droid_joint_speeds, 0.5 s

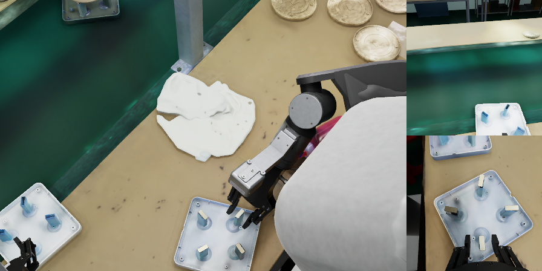R joints -15 64 -21 -125 13 26 46, 235 -117 43, 7 61 -79, 99 -13 -1, 33. L joints 7 19 2 -125 -24 59 7, 474 224 159, 82 -11 -56, -14 -99 -2, 70. Camera 78 202 962, 30 -39 -87, -79 -61 0

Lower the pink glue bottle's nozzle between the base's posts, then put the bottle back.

[-0.50, 0.37, 0.57, -0.12, 0.37, -0.13, -0.09, 0.37, 0.00, 0.00, 0.00, 0.00, 0.00, 0.00, 0.00, 0.00]
